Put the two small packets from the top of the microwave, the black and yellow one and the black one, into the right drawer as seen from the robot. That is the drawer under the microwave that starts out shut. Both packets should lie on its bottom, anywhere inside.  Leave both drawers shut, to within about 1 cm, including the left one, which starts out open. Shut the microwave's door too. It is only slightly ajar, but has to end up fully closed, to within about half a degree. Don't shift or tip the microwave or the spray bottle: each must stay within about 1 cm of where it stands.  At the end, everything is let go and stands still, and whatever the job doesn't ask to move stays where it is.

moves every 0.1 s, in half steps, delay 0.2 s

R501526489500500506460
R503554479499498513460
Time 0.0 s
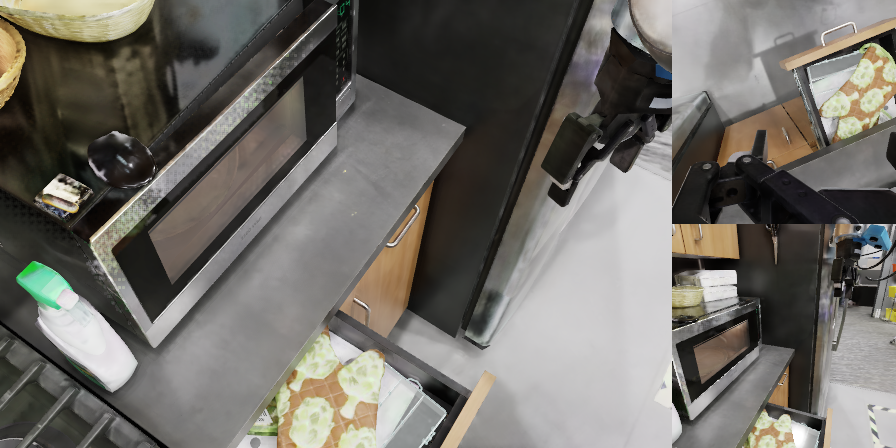C559 R569639343492598483418484445088e617559243

R504598460498498523460
R506630445498496532460
R509652430499496537460
R509660423500496541460
R508662417503496543460
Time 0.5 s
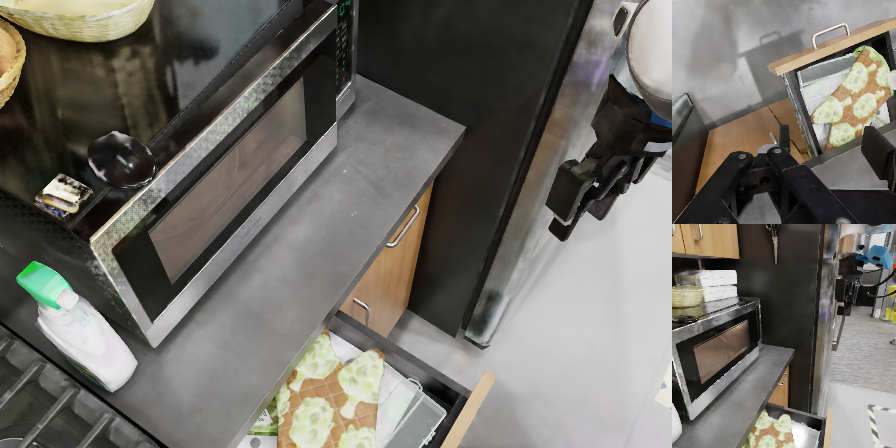C559 R570653339484597480420475445054e619559242

R506660418503496543460
R502658419503496543469
R501656423502496541478
R502660429502496539487
R506664434501496537500
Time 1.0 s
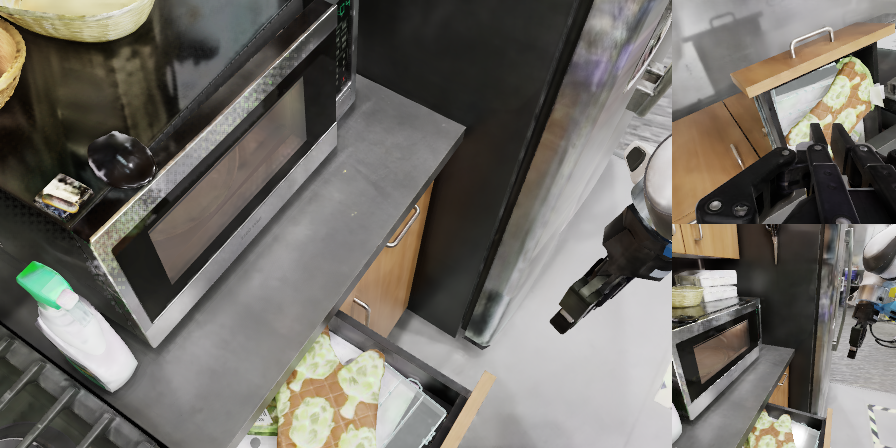C559 R572684324461589477430455444008e622560244

R511672439500498533500
R517680446499498527500
R522678463496502516500
R519676477490502509500e268608729
R512670497485506504500
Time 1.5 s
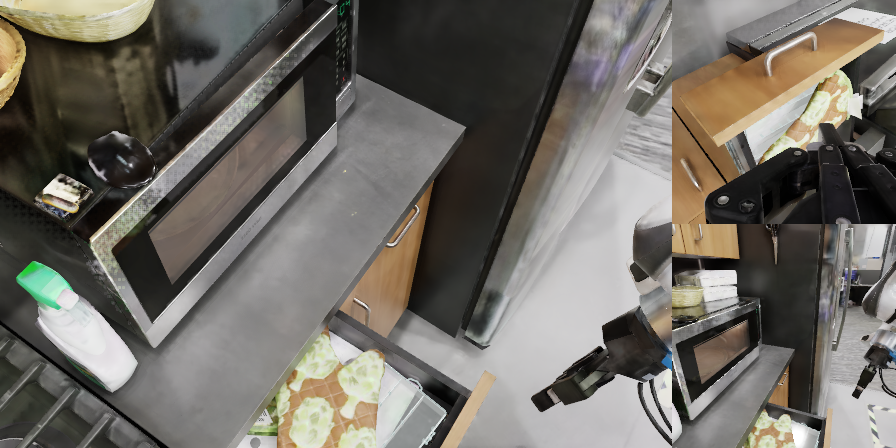C559 R570711310436573476445435447000e612561266

R500666506480510501500
R488656511476514502500
R483646515476518502500
R475614523480516503500
R467582531486512503500
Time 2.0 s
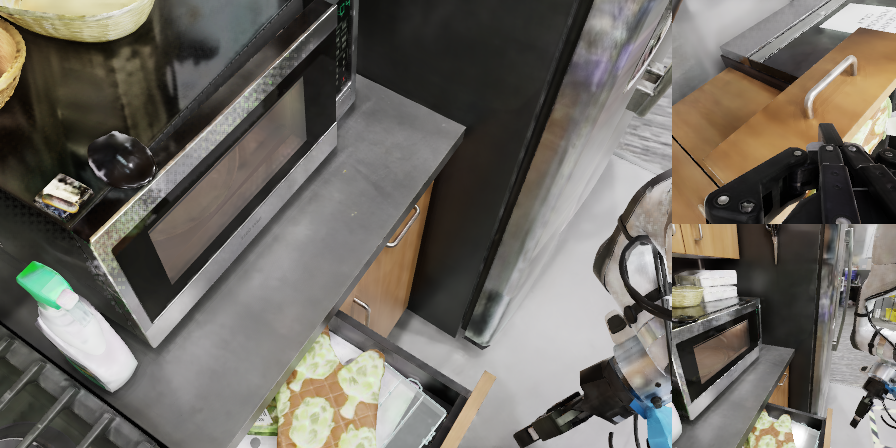C559 R569738306432569474443428459000e581580297

R461548539493508504500
R452522545497508503500
R448506546499508502500
R447498545499506502500
R442498546497512505500
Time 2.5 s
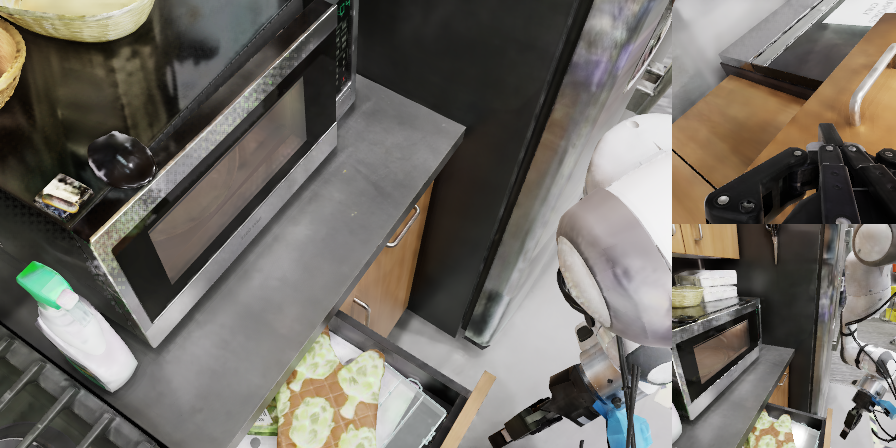C559 R564751310431566472442426467000e572595308

R434500548493518506500
R414504559488528511500
R389506576486538518500
R369508594484546525500
R361510602482550527500
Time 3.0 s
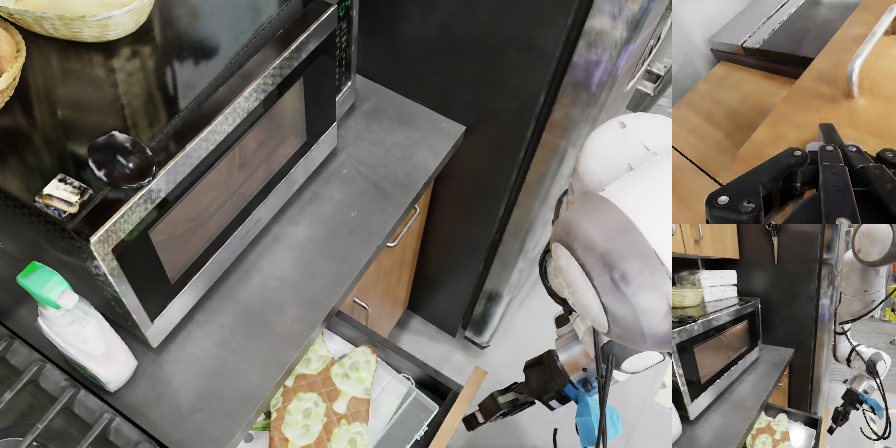C559 R556751316428565475442424472000e571596308

R362512604483550529500
R366512605482550527500e509552537
R370512604480550528500e509554535
R372510605480552528500
R378510604482550527500
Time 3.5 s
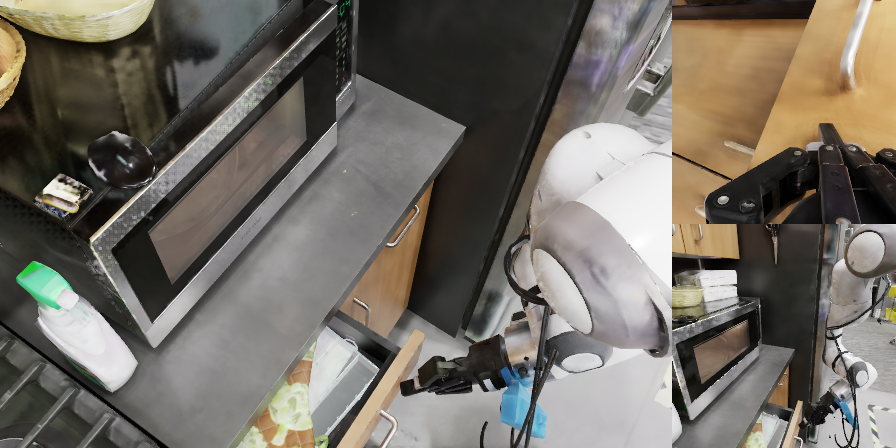C559 R531753332414551493449414498000e569604312

R383510600482548527500
R402508585487536522500
R421506572490526517500
R439504561492516510500
R450504554495512505500
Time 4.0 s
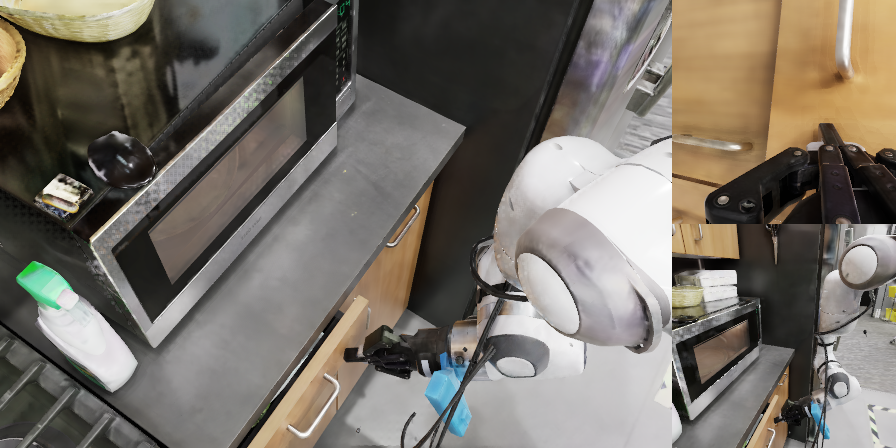C559 R510755346409539512463409517000e568611315

R455504551497508503500
R455506549496508501500
R465506542498506499500
R476506533498506499500
R486504524498506499500
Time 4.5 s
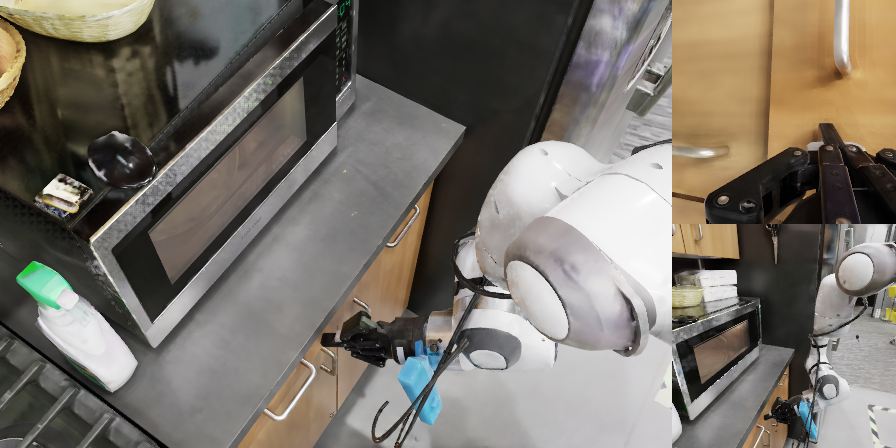C559 R502755352408536515468408520000e567615316

R492504518498506499500
R493504514498504499500
R493504514
R493504512
R492502510
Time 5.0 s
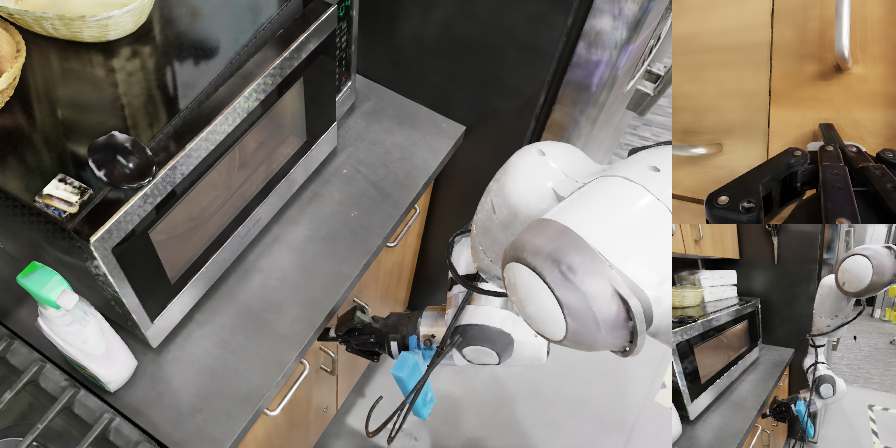C559 R500755354408536516468408521000e567616316

R494502508
R497502505
R495500505
R495500505
R495500505
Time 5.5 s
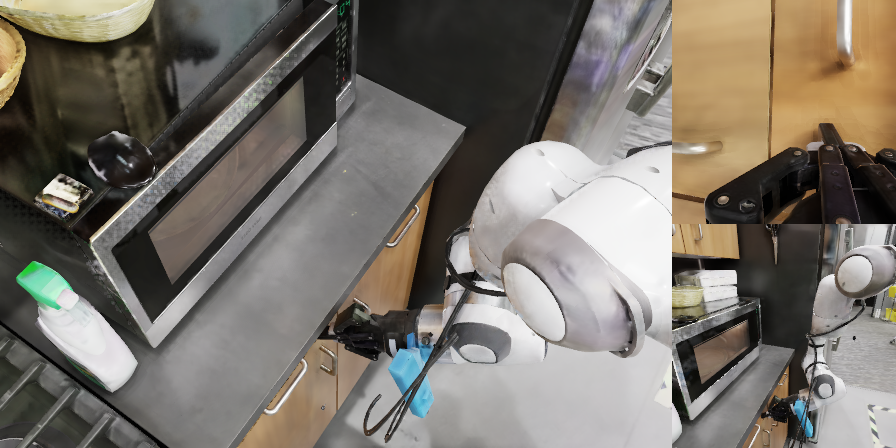C559 R500756355408536516468408522000e567616316

R495500505
R495500503
R495498503
R495498503
R495498503
R495498503
R524496504
R552494503
R598490510500502500538
R639484510500504500538
R653476533504510501535
R650466554507518502526
R633458581511524503518
R616452598515528502509
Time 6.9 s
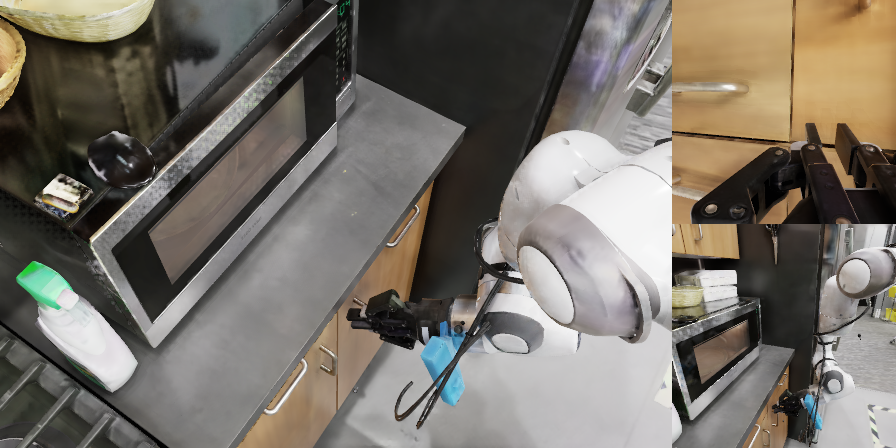C559 R514758362410539521466409522020e571616318

R605452609519532501500
R598456615520534499500
R574468601518526497500
R554480587514520497500
R519498567510512498500
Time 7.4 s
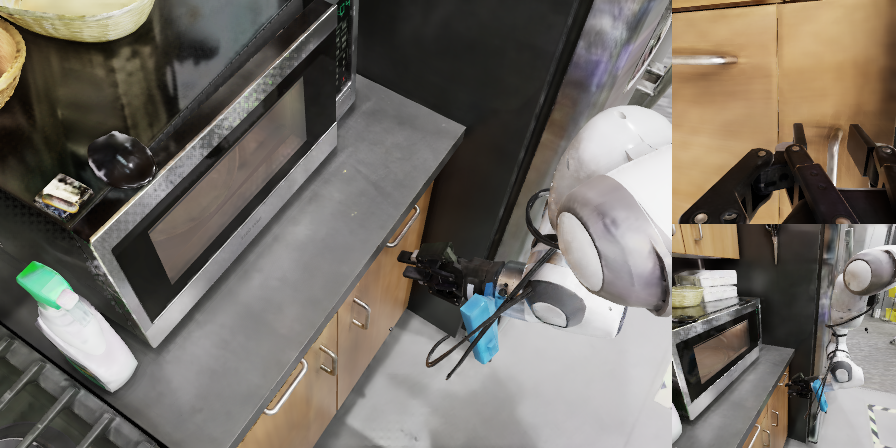C559 R537752387418536545471407522038e580615322

R494514555507506496500
R478526541
R471532532
R481528515
R495522503
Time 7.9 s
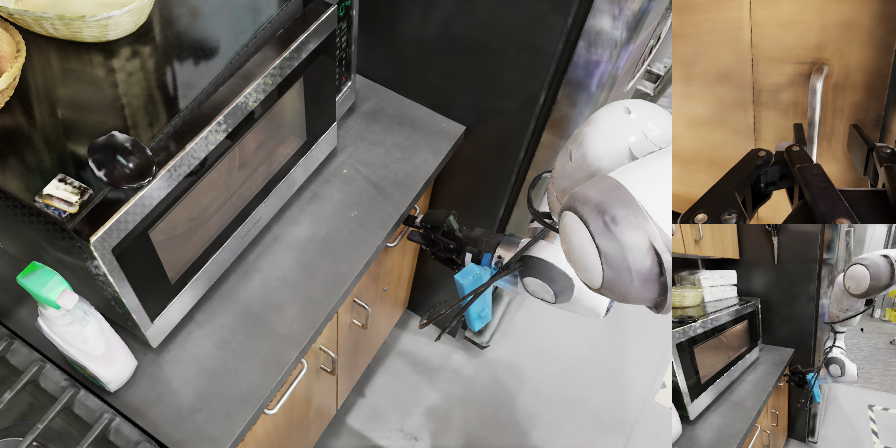C559 R538750402422533554473406519038e581617323

R504516493
R512512489
R512508489498498499462
R510502491500498498462
R506498492500498498465
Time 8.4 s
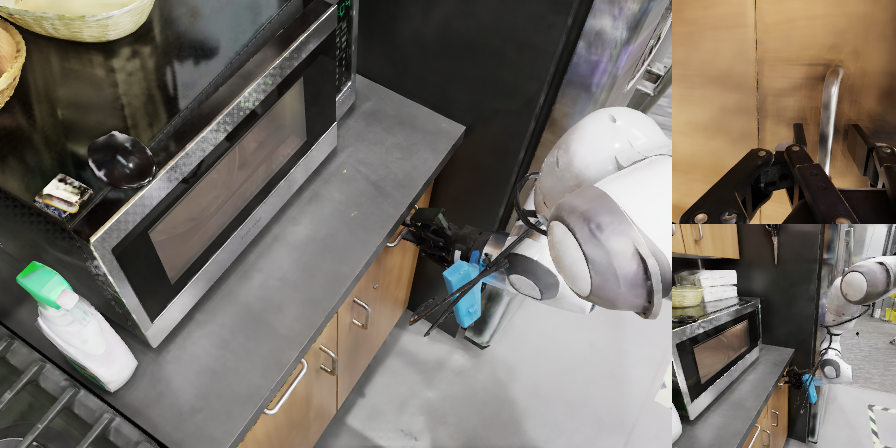C559 R535753404422534553472406519036e580621324

R504496493500498500474
R502496491500498500483
R502500491498498500489
R502500491498498500489
R502500491498498500489
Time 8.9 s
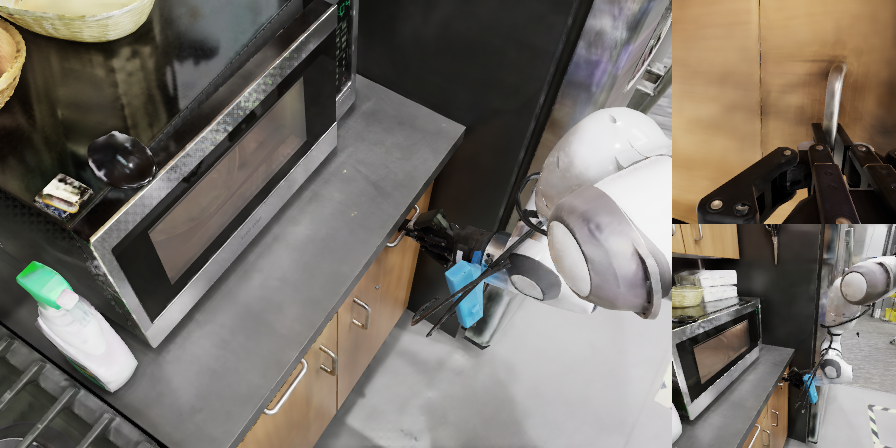C559 R536753404423534553472406519011e580621324

R502500491
R502500491
R502500491
R500498492
R519498479
R539498465
R567498448
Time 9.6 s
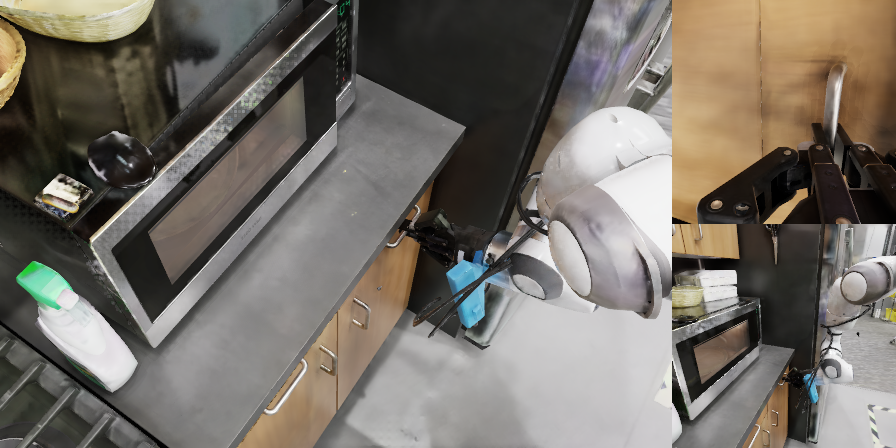C559 R537753404422534553472406519011e581620324

R588498432
R602498422
R607498419
R607498419
R606498421
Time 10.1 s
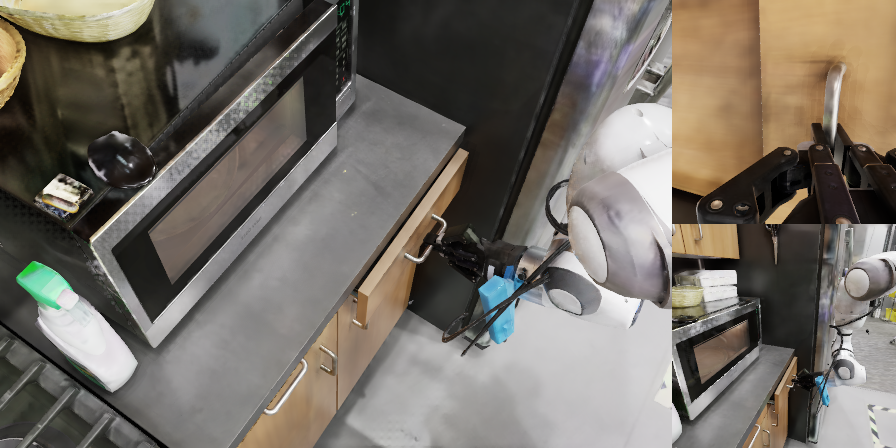C559 R547754397422534552472406520011e584618325

R602498422
R600498423
R595498426e556492508
R591498429e556494508
R573498440
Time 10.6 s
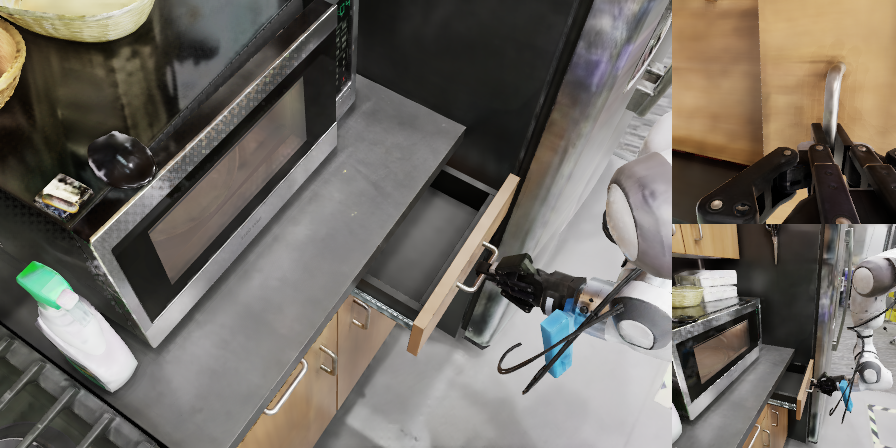C559 R568754383422535552472406521011e593616326

R556496453
R529496470
R507496486506498499490
R492496494506498499490
R487496499506496499490
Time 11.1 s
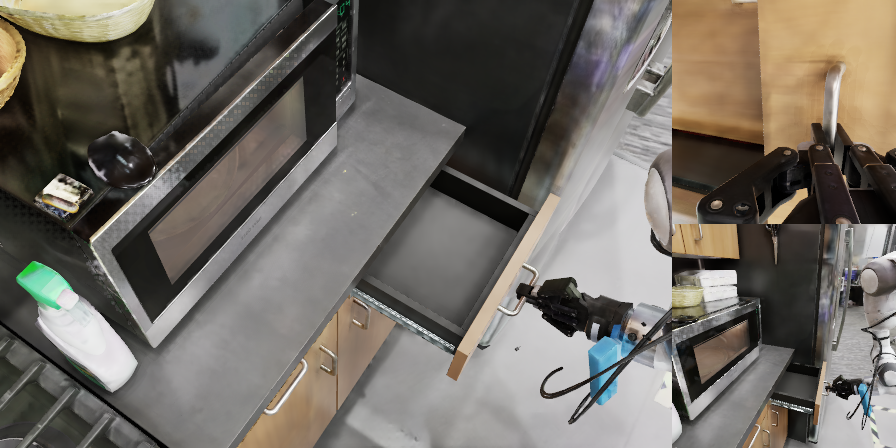C559 R584754372423535553472406522011e601615327

R485496500506496499490
R485496500506496499490
R485496500506496499490
R485496500506496499490
R485496500506496499490
R485496500506496499490
R485496500506496499490
R485496500506496499490
R485496500506496499490
R485496500506496499527
R485496500506496499527
R485496500506496499526
R493494514508500498518
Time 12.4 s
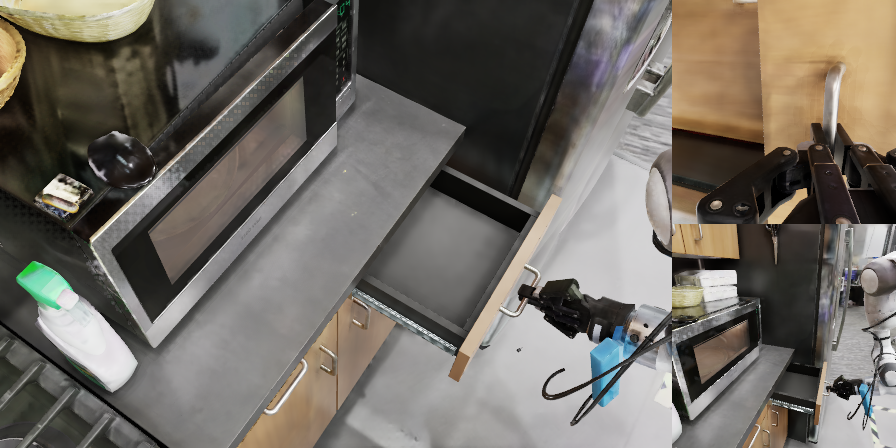C559 R584754372423535553472407522012e602615327

R502492522508502500509
R506494523506502500500
R507496521
R508500516
R509502512
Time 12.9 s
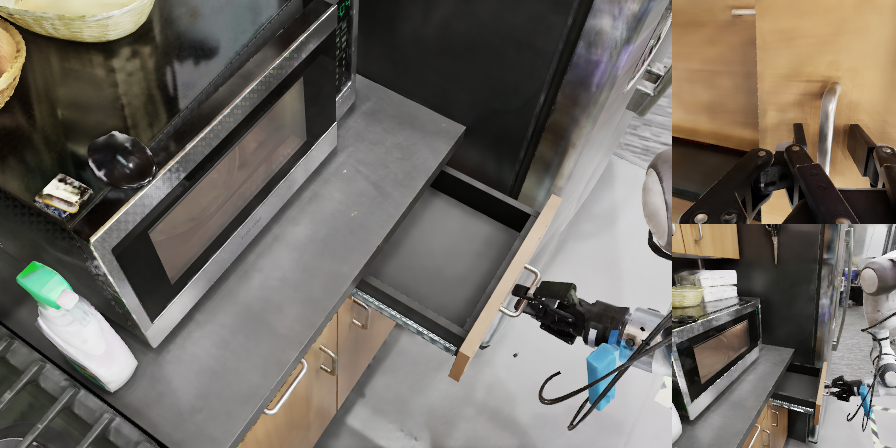C559 R581753369421535551472406520038e601615327

R508502508
R505504505
R502504501
R521492486
R538482472
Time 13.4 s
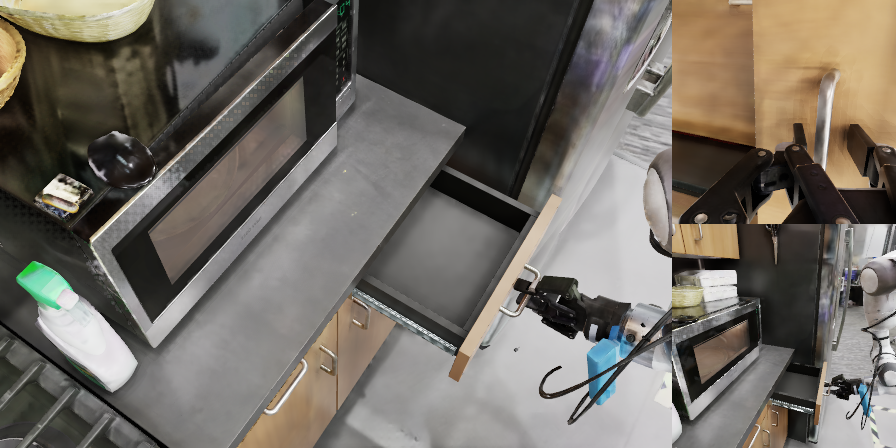C559 R582753372422534552472406519038e601615327

R539454465
R532428463
R507384469500496498500
R485348475
R448328474502488491500
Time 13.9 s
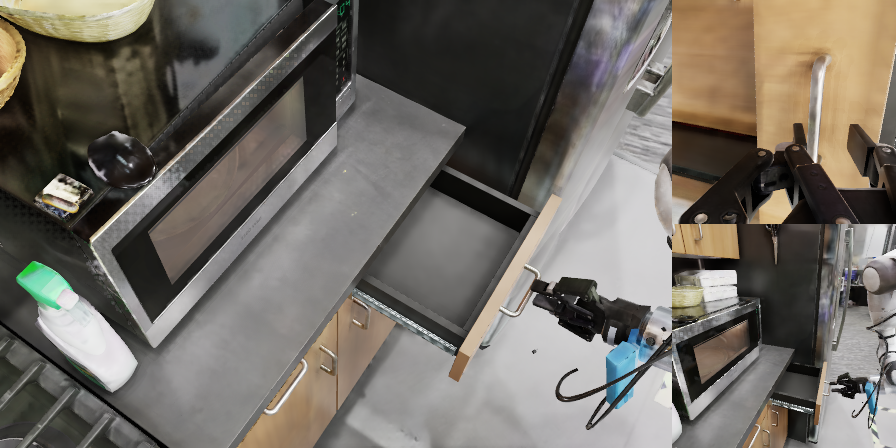C559 R589749370423534554472406519038e603611325

R419326465502480483500
R383342456505472472500
R361356449508464465500
R351366443509460463500
R353374443512460460500
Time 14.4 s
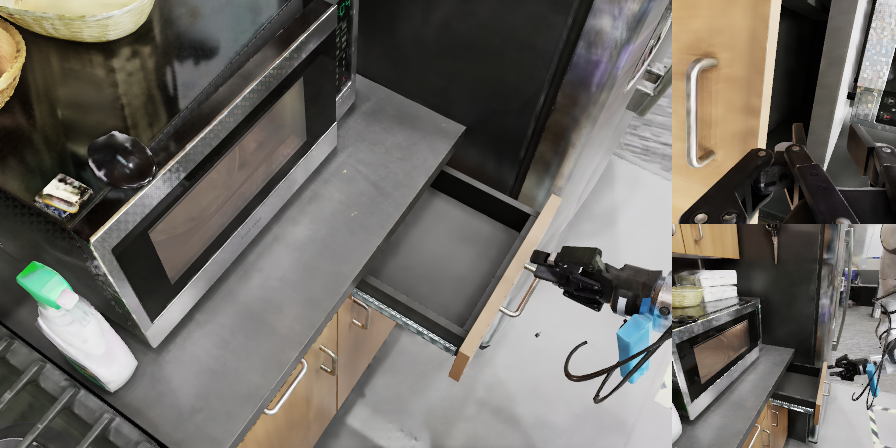C559 R582725370421535550465407511038e599589313

R361376443514460459521
R366378444514460459521
R368380445515460461519
R370380451517460461510
R373384454517462461500
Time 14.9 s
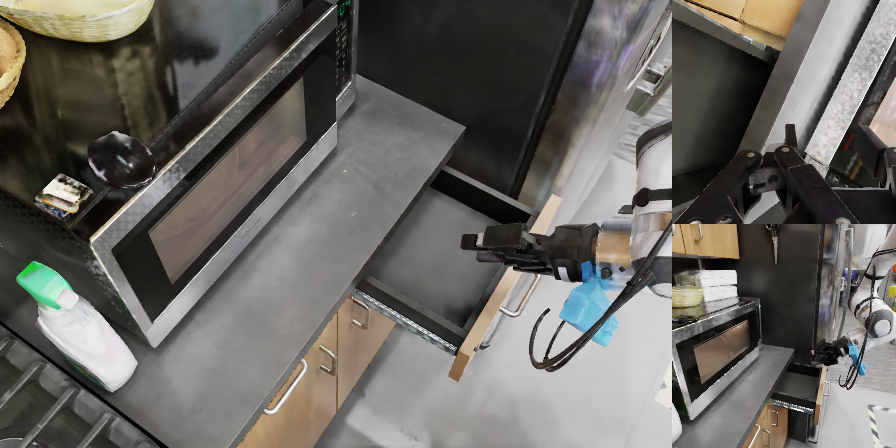C559 R554703364421551534444418490049e596567284

R372386461519462460500
R372386467519462460500
R371388471519464460500
R370390476521464460500
R369392480521466460500
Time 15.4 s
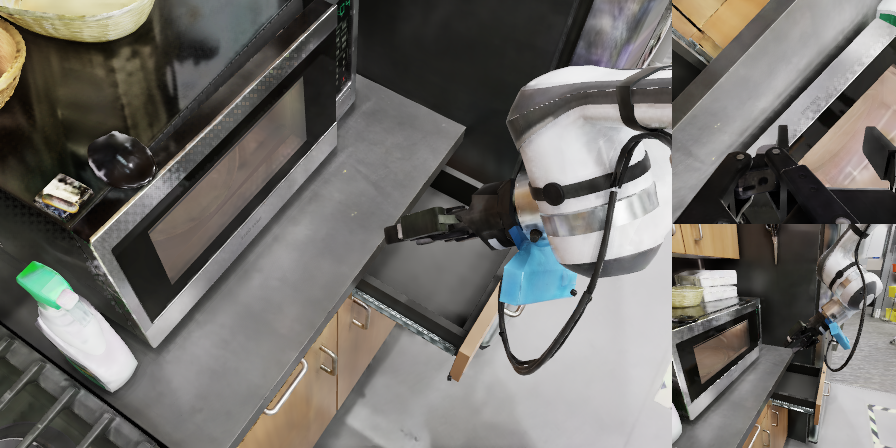C559 R528682356427566519432436464060e601560265

R367394483521466462500
R366396483522466463500
R364396484522466463500
R361400482520464464500
R360402485517464463500
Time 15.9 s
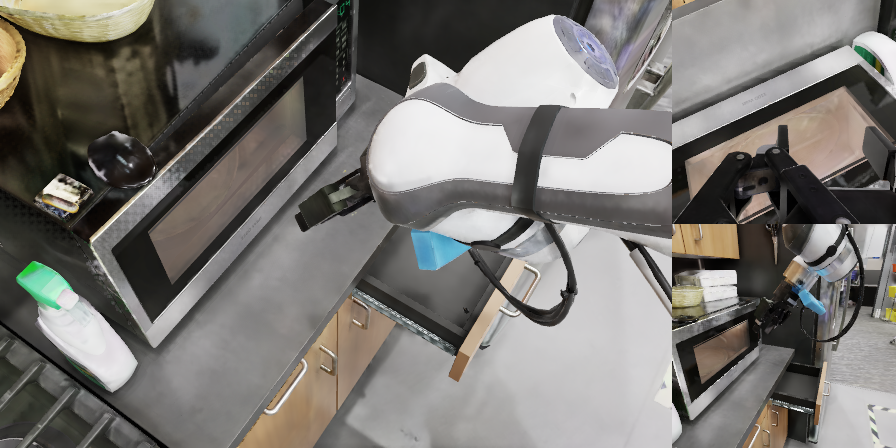C559 R500659350444582511433462437060e601559259

R357406489517464461500
R352408495517466461500
R346408496517466461500
R337430501516470467500
R330450507513476472500
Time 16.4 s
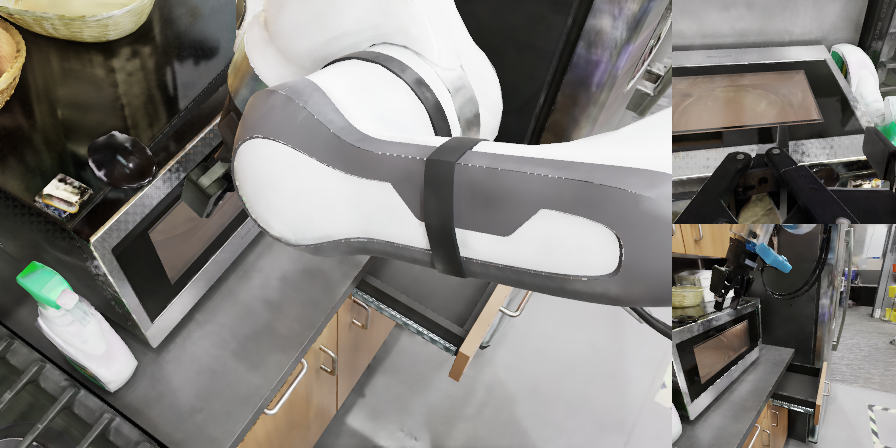C559 R477639344462592510446486417060e592561262

R331490517509486479500
R335520524505492486500
R360534526502498493500
R385534526
R424520518
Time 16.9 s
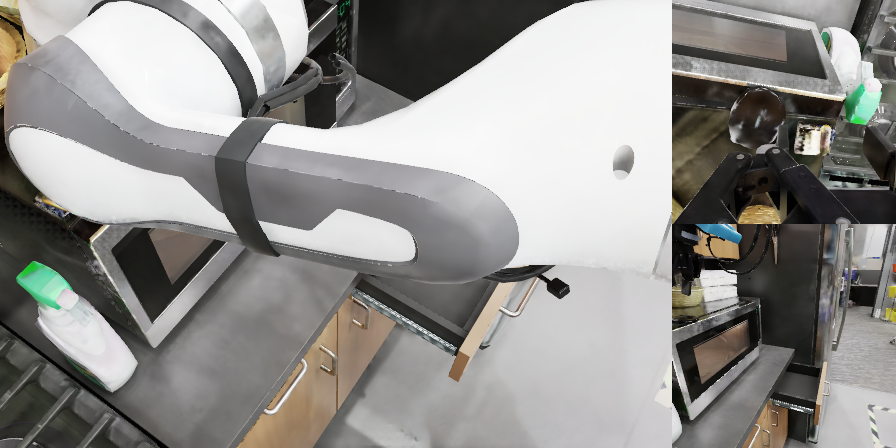C559 R453631342473596511457498410060e574569273

R453504510503504497500
R472496503503504497500
R483492498503504497500
R487496497503502495500
R488500495503502495500
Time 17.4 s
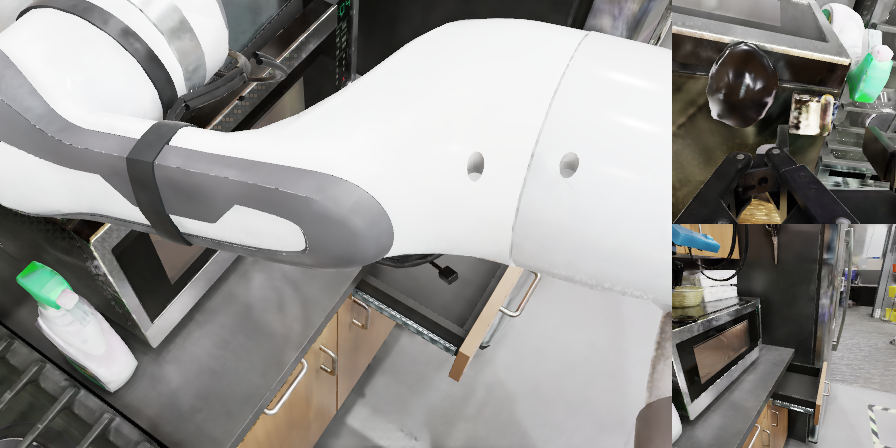C559 R440635346473596510458498409060e562579279

R488502495
R491504498
R496504501
R501502504
R503500505
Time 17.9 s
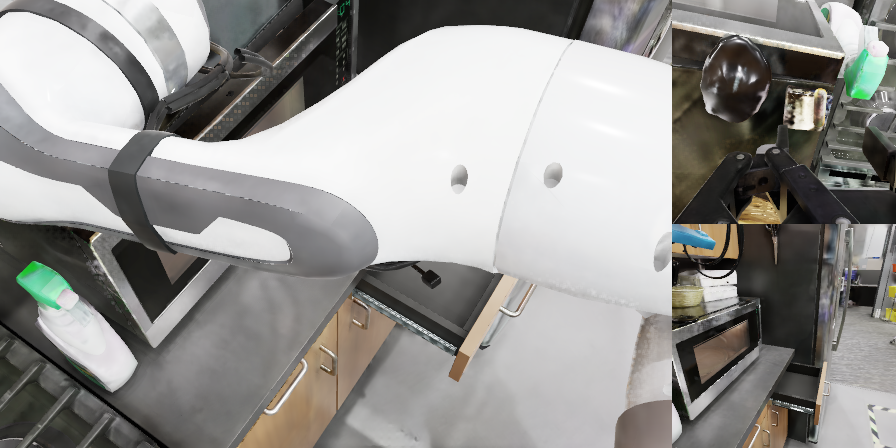C559 R439635345475596511457499410060e561580279

R504498501
hold
R501498498
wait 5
R499518502500504500500
R495536505500508500500
R490556509500512500500
R485570512500516502500
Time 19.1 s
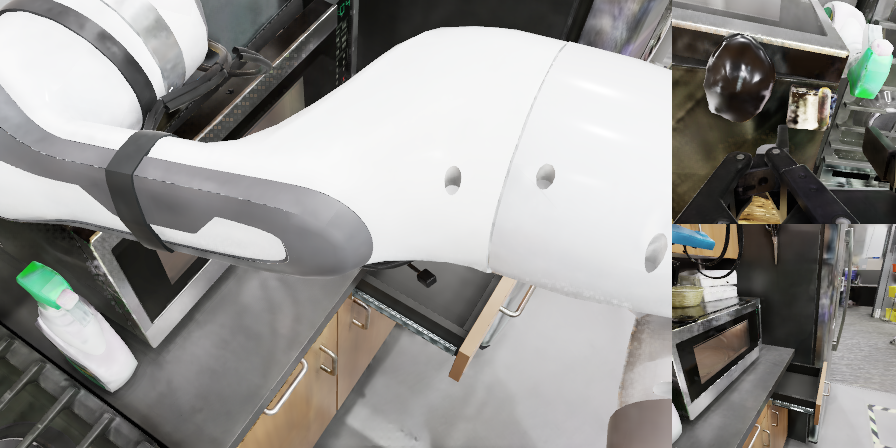C559 R439635345475596512457500410060e560581279

R481568515503514503500
R481562515503512503500
R483550513503508503500
R483542513503506505500
R486528510503504505500
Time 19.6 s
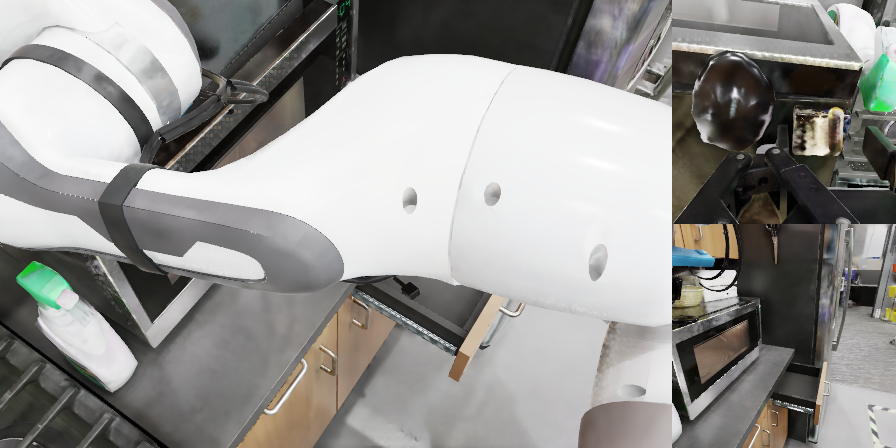C559 R438646347478597512450500413060e557584280

R489518507503504505500
R491510506503502505500
R493506504503502505500
R493506504503502503460
R495506503503502503460
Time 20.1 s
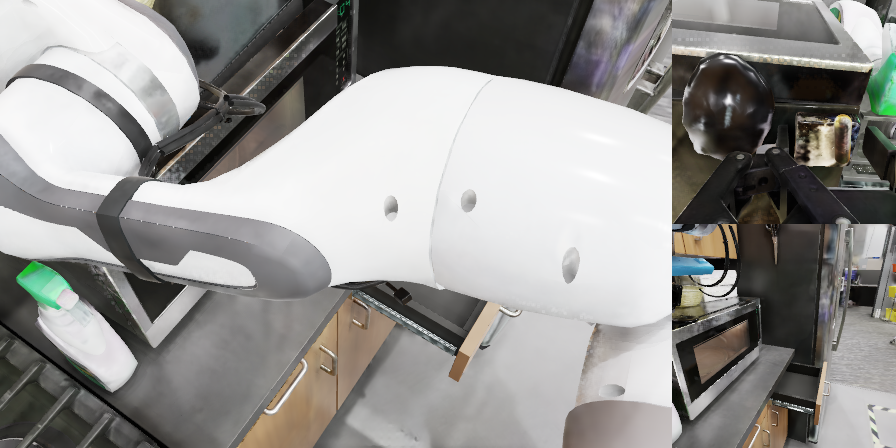C559 R436649348478597513449500414060e556585281

R497506503503502503460
R498506500502502501460
R503508503500502500460
R506508500500500500460
R506508500500500498460
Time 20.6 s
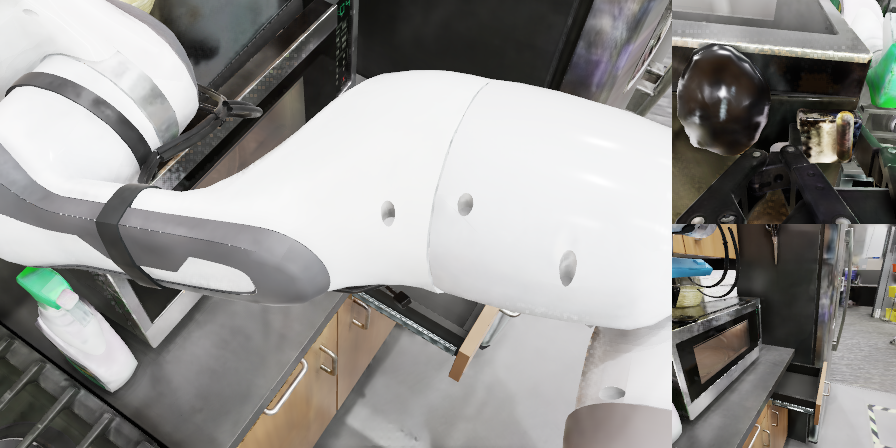C559 R435649348476596514448500414044e556585280

R506508500
R506508500
R506508500
R506508500
R511480495
R515454488
R519436485
R520418480
R513428480
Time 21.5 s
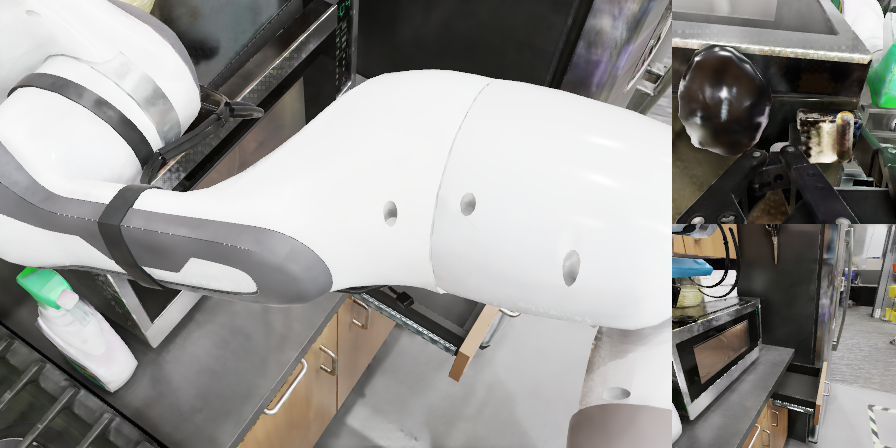C559 R435649348476596515448500414044e557584280

R508444482
R500462485
R499474488
R498478490
R498478490
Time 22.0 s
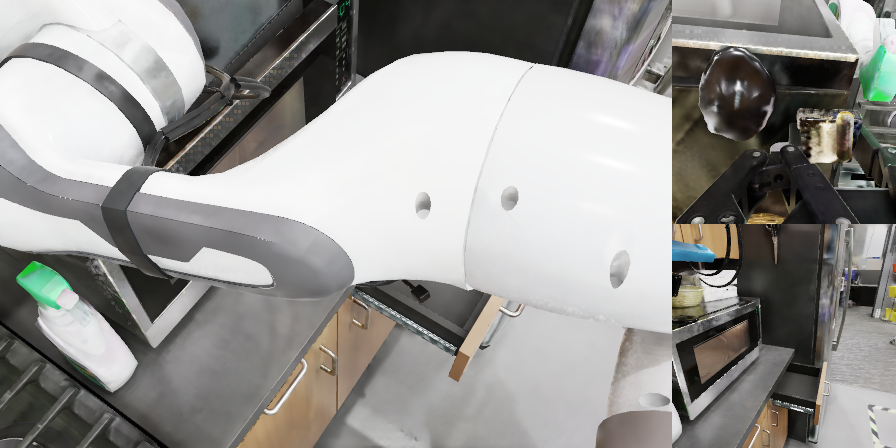C559 R438642347477596515448501415044e559582279

R496476491
R496478493
R495486497
R496494501
hold
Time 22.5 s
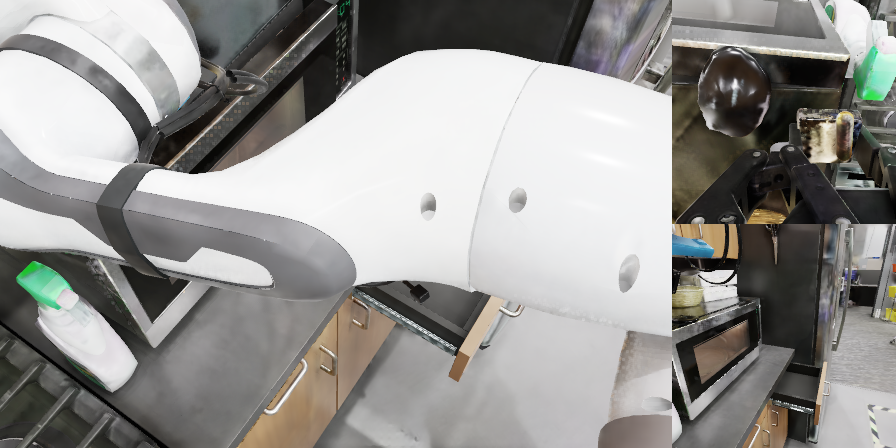C559 R438640346477596515448501414043e559581278

R496504501
R496506501
R496506499
R496506499
R496504499
R496502499
R496500501
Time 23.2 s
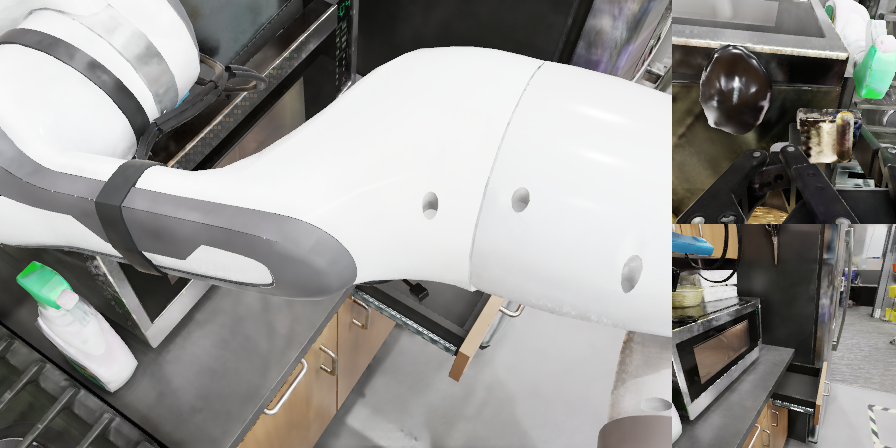C559 R438639346477596515448501414043e559582278

hold
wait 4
R527498493
R554498486
R602494472
R644490459
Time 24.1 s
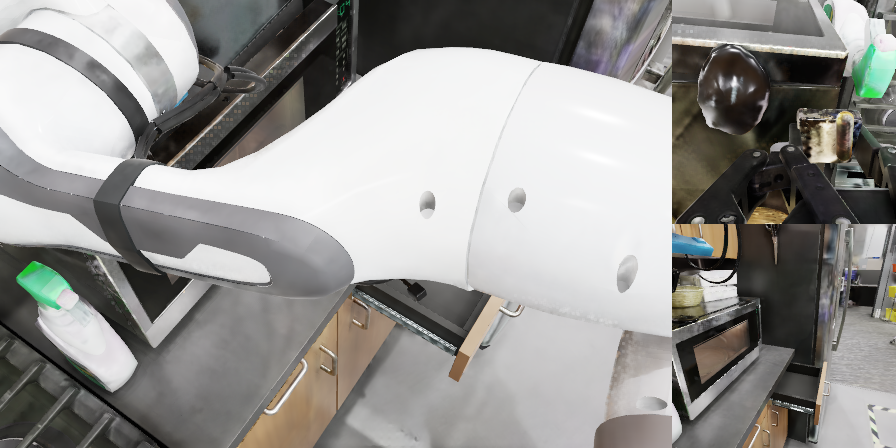C559 R438639346477596514448500415043e558582278

R681494456
R705504453
R708534475500492500490
R701564496500490500490
R684592523500488500490
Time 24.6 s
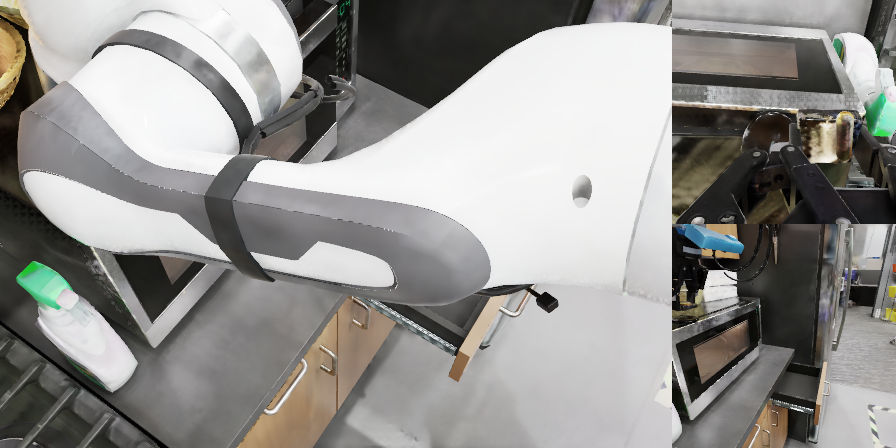C559 R459638344478596514447500415043e574569271

R663606541502488501490
R647612551502488501490
R638610555502486501490
R632606557502486500490
R628602558502486500490
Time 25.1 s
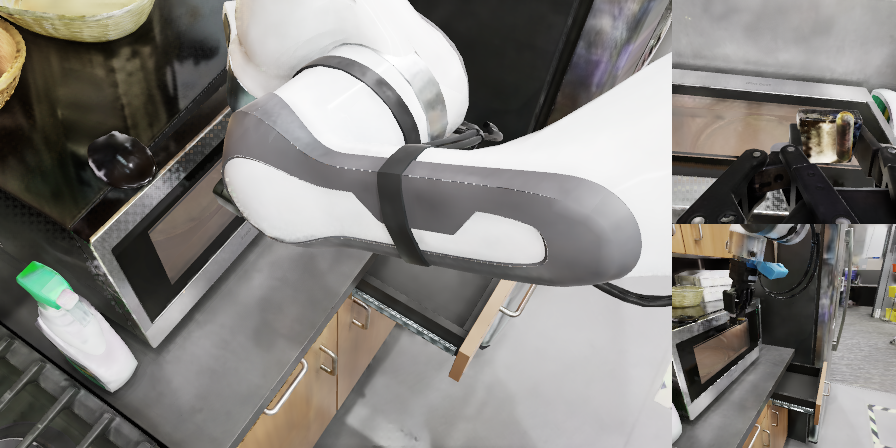C559 R486652352478597512450500414043e588563267

R623600561502486501490
R618604565502486501490
R616606567504486499490
R617608569504486499490
R615608569504486499490
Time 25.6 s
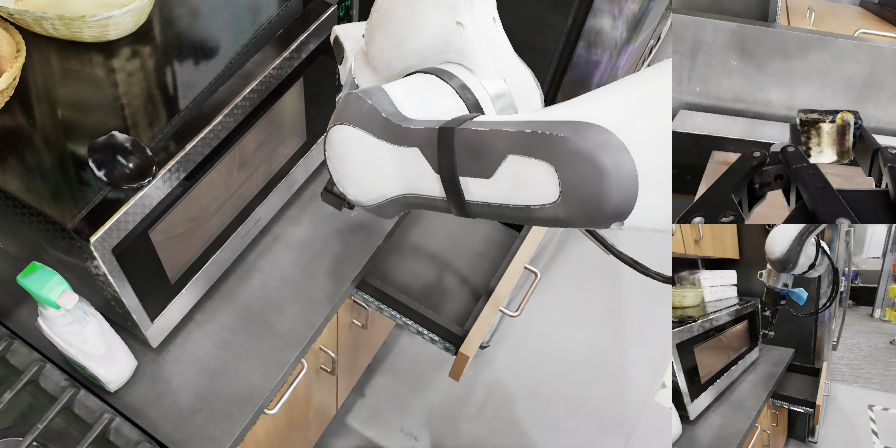C559 R512673367479597509455499411043e590564272

R614608572504486499490
R614606574503486497490
R612606574503486497490
R609604579501486498490
R606604584502486500490
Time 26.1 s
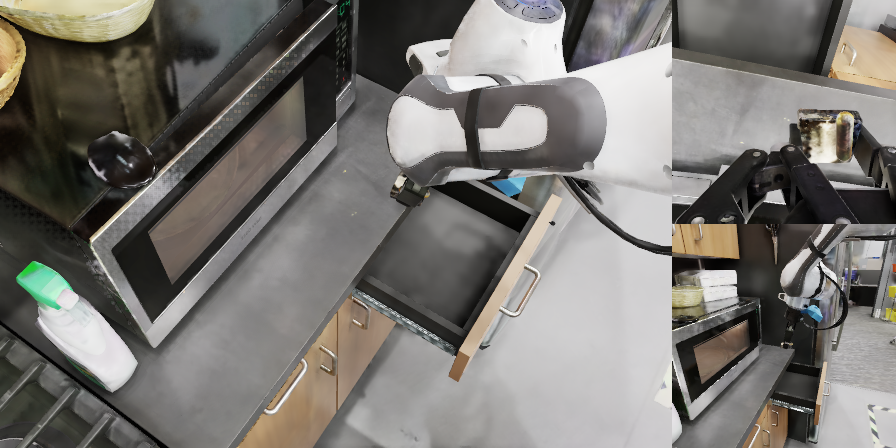C559 R535693381479598508460499408043e587569283

R598616584504488499490
R589626580504488499490
R561646567504490499490
R537662556502490500490e503604609
R507672542502492501490e500614603
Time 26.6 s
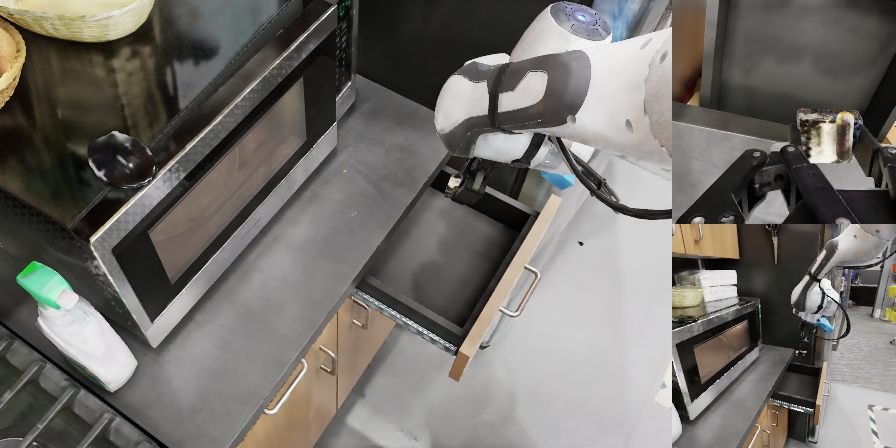C559 R557714395481598506465499406043e585579299

R490676532502494501490
R482656525505496503490
R477634522505496503490
R480600520505496505490
R486572518505496505490
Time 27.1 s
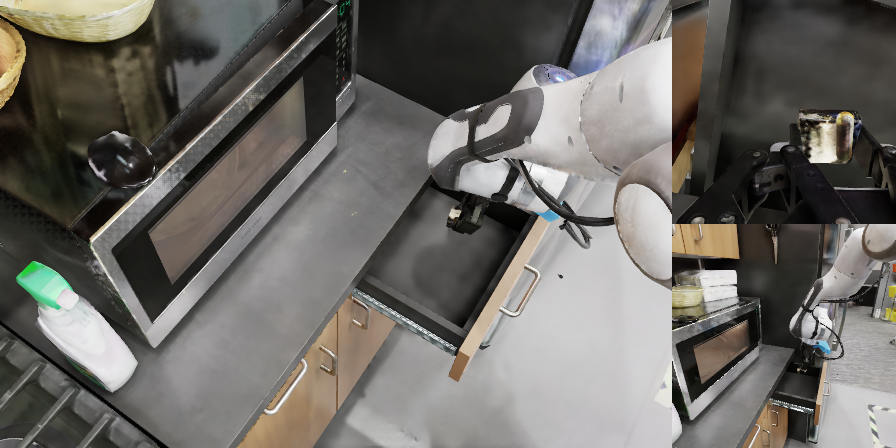C559 R561742400482598504467498406043e584597315

R492552517505496505490
R495544514505498505490
R494526510505498503490
R493514506
R493504504505498503490
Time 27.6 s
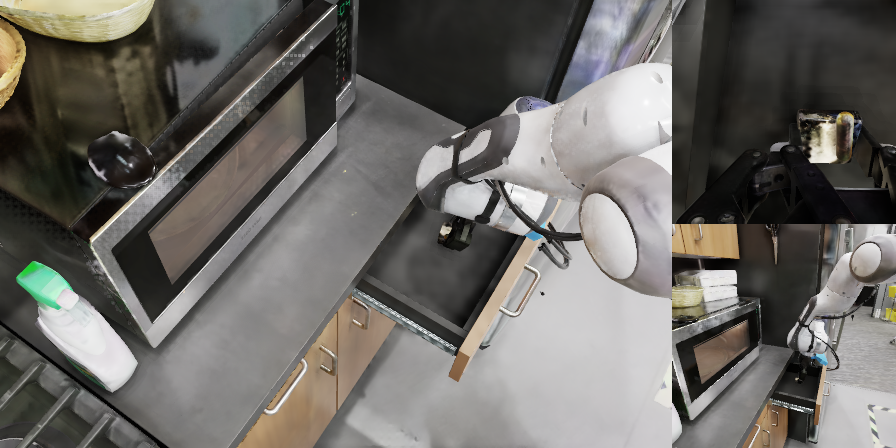C559 R559759401482598505468499405043e583610321

R493498504505498503490
R494496501
R496498499
hold
R503500495
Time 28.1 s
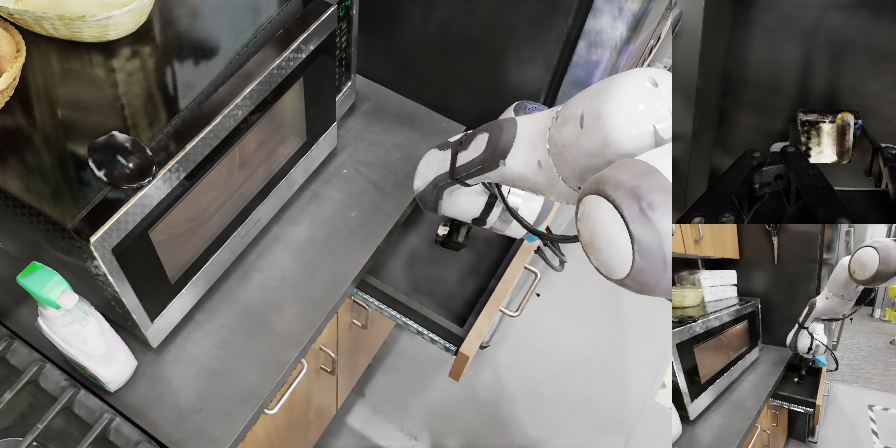C559 R558760403481598506468500405043e583611322

R504500493
R502500493
R500498494
R499498496
R500496498
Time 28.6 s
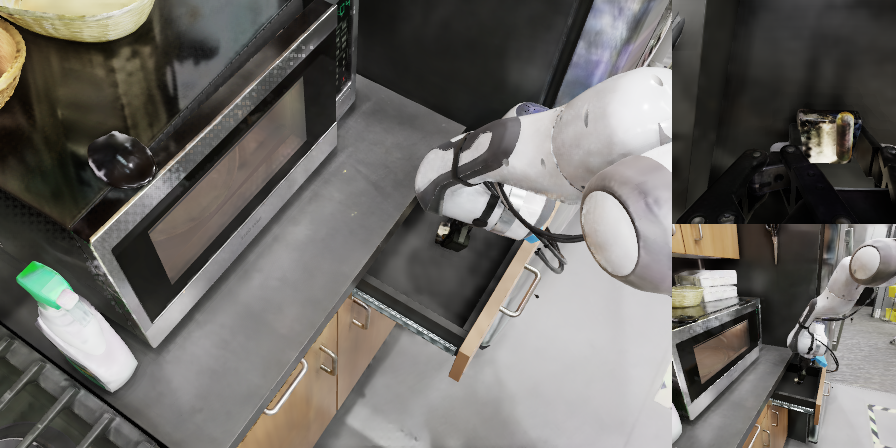C559 R558760402480598507468500405043e584612322

R501496498
R501496498
R501496498500500500517
R500496498498500500517
R500496500498500500517
R500496500498500500511
